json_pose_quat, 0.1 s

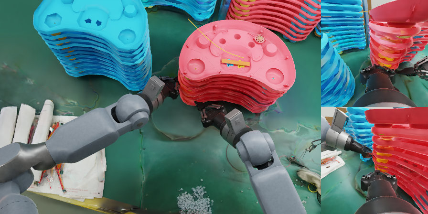R 573 -6 119, 52 63 -58, 77 -64 0, 0. L 653 62 122, 74 -36 -57, -44 -90 -1, 0. Camera 183 19 1139, 32 8 -94, 25 -97 0
{"right": {"position": [0.573, -0.006, 0.119], "rotation": [0.197, -0.804, -0.378, -0.415], "gripper": 0.000}, "left": {"position": [0.653, 0.062, 0.122], "rotation": [0.102, 0.863, -0.204, 0.450], "gripper": 0.000}}

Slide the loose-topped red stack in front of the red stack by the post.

{"right": {"position": [0.575, -0.012, 0.121], "rotation": [0.196, -0.804, -0.378, -0.416]}, "left": {"position": [0.637, 0.056, 0.124], "rotation": [0.108, 0.862, -0.207, 0.451]}}
